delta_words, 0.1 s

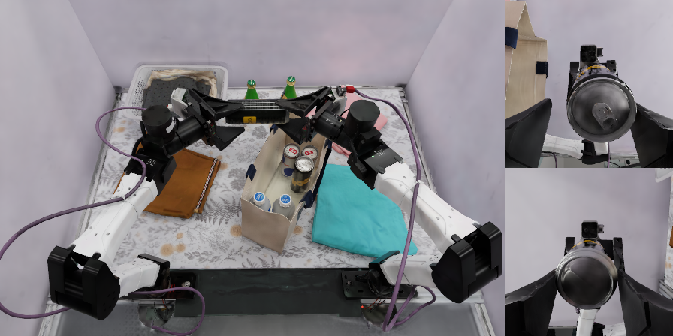R 62 587 508, -77 2 63, -1 100 -5, 58. L -39 597 499, 78 4 63, 1 -100 5, 80. Camera 971, -1 86 52, 100 1 0

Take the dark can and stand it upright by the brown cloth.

R close 41 L left 3 up 9 away 4 tipaway 1 ccw 1 close 1
